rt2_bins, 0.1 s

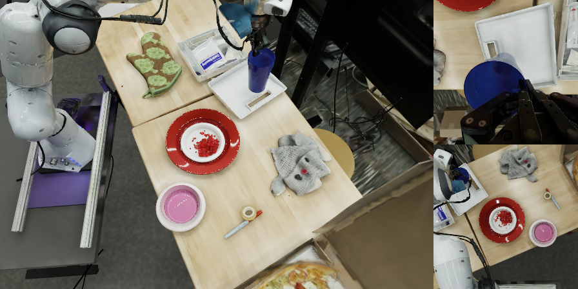R 678 171 194, 3 -7 -100, -34 94 -8, 5. Camera 504 -529 915, 3 45 -89, 100 -7 -1

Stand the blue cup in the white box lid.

0 130 134 127 128 128 129 255
